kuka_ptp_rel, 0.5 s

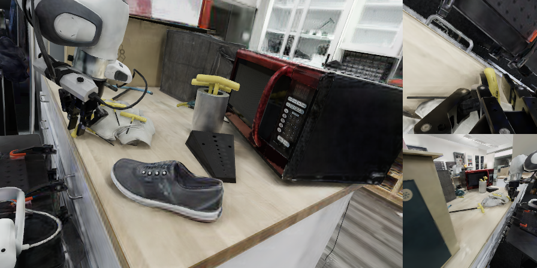R joints 40 -38 -64 -168 -31 130 -27, 266 -18 25, -17 22 -96, -56 78 28, 25. Camera 144 -657 307, 61 70 -38, 79 -59 18

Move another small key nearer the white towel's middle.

PTP_REL {A1 -0.24, A2 0.40, A3 0.36, A4 0.04, A5 0.49, A6 0.16, A7 -0.40}
GRIP(25.7)
